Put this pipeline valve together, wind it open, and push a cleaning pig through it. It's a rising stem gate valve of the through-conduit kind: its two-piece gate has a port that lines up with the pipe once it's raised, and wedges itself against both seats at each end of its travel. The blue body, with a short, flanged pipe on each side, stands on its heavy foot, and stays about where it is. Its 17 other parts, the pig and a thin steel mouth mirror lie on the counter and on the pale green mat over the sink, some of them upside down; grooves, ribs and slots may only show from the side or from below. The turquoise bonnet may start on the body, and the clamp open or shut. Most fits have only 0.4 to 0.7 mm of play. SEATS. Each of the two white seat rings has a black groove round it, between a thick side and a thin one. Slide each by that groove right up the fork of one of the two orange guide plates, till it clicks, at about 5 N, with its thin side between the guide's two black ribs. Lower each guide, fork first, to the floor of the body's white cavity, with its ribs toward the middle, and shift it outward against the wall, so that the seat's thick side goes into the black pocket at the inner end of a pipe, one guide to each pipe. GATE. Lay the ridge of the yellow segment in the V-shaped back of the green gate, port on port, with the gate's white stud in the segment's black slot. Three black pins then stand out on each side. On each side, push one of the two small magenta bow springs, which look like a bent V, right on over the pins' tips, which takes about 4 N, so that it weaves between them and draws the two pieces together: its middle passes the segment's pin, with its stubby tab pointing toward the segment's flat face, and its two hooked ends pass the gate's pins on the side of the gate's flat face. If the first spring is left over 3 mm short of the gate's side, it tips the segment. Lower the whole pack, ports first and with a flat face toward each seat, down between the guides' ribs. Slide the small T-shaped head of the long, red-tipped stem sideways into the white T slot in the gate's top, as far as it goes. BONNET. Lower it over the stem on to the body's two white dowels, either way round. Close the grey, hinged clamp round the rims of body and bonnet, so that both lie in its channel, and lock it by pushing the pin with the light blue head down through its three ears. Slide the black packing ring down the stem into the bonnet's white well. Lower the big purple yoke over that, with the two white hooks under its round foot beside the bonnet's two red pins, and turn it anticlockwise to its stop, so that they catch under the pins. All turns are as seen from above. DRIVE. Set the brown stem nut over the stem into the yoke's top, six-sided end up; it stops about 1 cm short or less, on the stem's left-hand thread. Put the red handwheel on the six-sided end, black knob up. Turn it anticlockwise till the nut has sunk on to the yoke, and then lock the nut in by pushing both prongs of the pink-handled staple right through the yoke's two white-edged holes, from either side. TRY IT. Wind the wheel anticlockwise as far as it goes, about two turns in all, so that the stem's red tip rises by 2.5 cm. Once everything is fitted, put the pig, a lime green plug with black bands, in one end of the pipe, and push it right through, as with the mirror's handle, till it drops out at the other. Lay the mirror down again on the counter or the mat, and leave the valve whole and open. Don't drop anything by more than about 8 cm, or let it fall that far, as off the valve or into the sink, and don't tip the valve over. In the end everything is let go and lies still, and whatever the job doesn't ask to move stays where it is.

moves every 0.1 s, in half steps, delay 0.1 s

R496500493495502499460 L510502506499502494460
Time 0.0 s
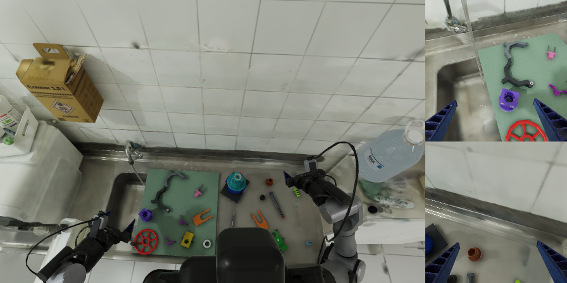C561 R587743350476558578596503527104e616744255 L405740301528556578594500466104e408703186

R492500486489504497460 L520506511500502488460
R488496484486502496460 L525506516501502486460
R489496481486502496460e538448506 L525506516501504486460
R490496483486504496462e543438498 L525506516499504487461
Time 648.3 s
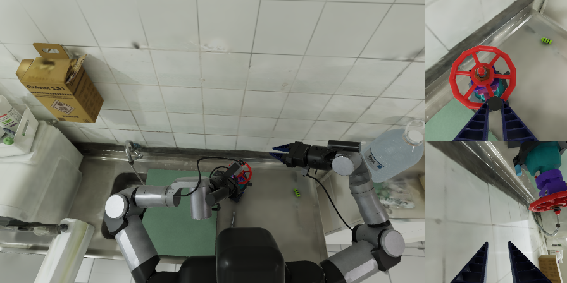C561 R558721361431560540443489419028e627701271 L521732333550573546568501426017e425693298

L510500497
L511500498
L507500500
L507500500
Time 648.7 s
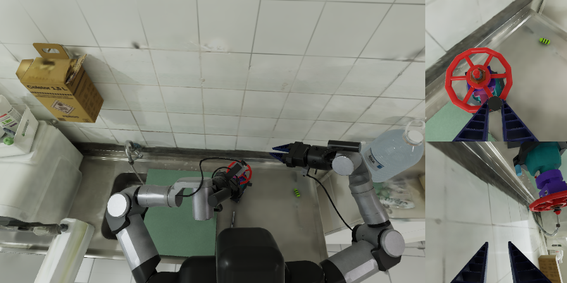C561 R558721361431560540443489419028e627701271 L523732332550573546567501426017e426693299

L507500500
L507500500
L507500500
L507500500
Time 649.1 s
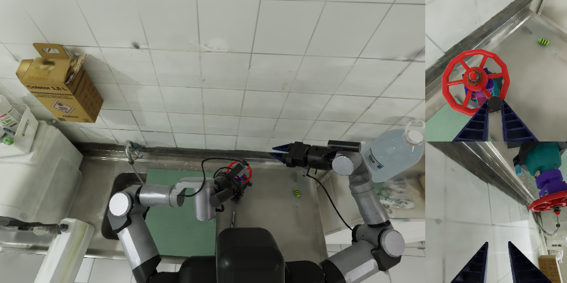C561 R558721361431560540443489419028e627701271 L524732332550573546567501426017e428693300

L507500500
L507500500
L506500499
L506500499
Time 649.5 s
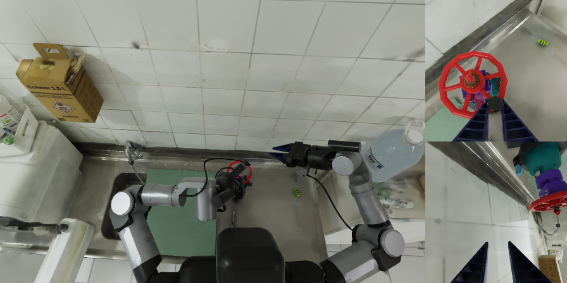C561 R558721361431560540443489419028e627701271 L526732332550573546567501426017e429693300

L504500500
hold
hold
hold
L513500502
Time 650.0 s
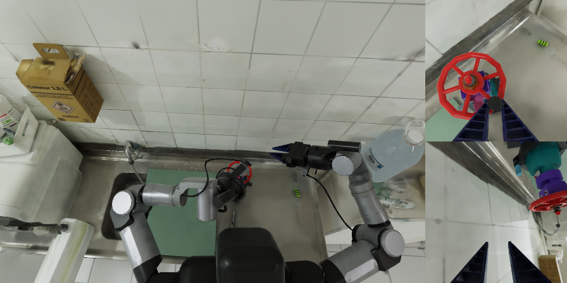C561 R558721361431560540443489419028e627701271 L526732332550573546567501426017e431693301

L524500505
L519500505
L518500508
L523500512
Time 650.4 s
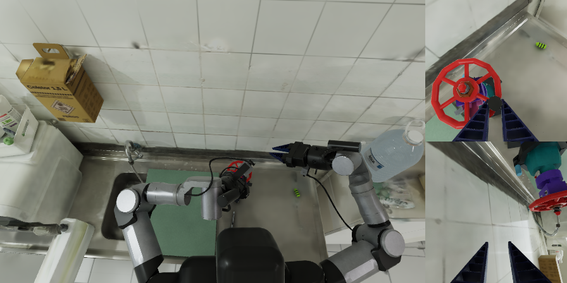C561 R558721361431560540443489419028e627701271 L530732333550573546567501426017e434693302

L524500514
L522500518
L519500521
L516500521
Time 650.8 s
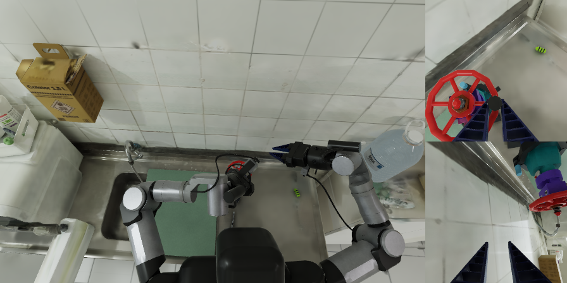C561 R558721361431560540443489419028e627701271 L535732336550573546567501426017e438693303

L514500524
L511500528
L509500527
L504500528
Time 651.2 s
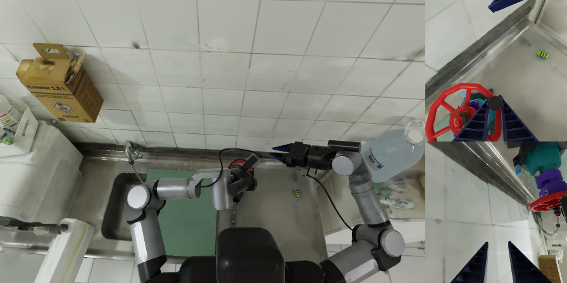C561 R558721361431560540443489419028e627701271 L538732341550573546567501426017e441694304

L501500530
L500500528e506514503
L495500528e504514502
L491500528
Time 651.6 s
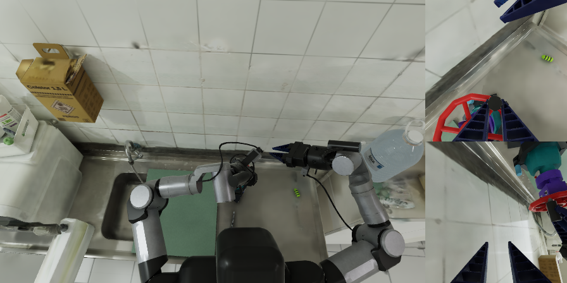C561 R558721361431560540443489419028e627701271 L538732346550573546567501426017e443695304

L489502529
L484500528
L478500526
L478500526
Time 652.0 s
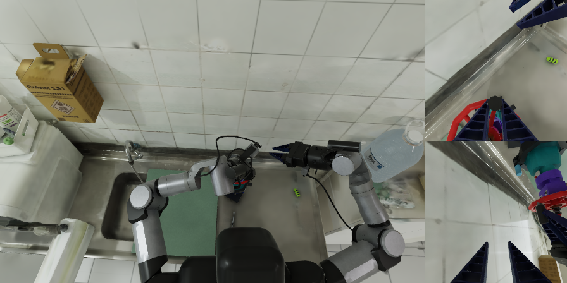C561 R558721361431560540443489419028e627701271 L536732351550573546567501426017e442696304

L476500523
L472500519
L471500517
L472500511
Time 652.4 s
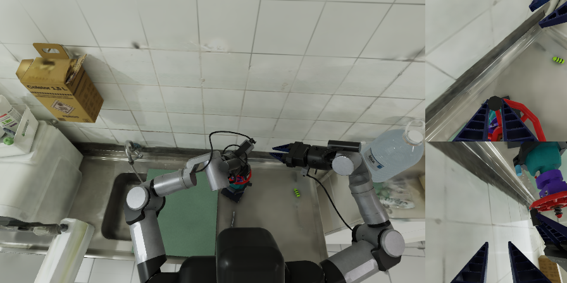C561 R558721361431560540443489419028e627701271 L531731355550573546567501426017e439696304

L471500510
L472500507
L471500503
L473500497
